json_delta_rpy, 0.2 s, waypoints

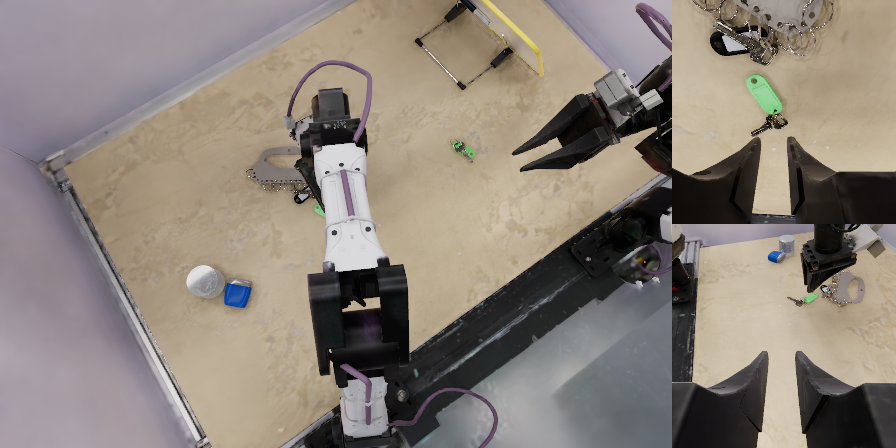R 211 -137 208, 26 96 -5, 97 -26 -2, 24. L 351 128 61, 14 6 -99, -3 -100 -7, 24. Camera 159 252 809, 20 -14 -97, -55 -83 0

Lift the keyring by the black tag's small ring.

{"right": {"position": {"x": -0.1, "y": 0.0, "z": -0.1}, "rotation": {"roll": 0.0, "pitch": 0.1, "yaw": 0.0}}, "left": {"position": {"x": 6.5, "y": -0.8, "z": 3.3}, "rotation": {"roll": 3.5, "pitch": -12.9, "yaw": 5.1}}}
